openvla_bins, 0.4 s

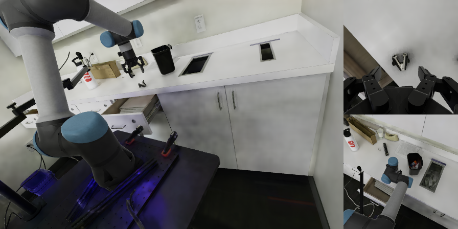R -225 -265 1089, 30 80 51, 81 -50 30, 72. Camera 371, -30 -80 -51

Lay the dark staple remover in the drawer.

135 144 142 121 109 116 217
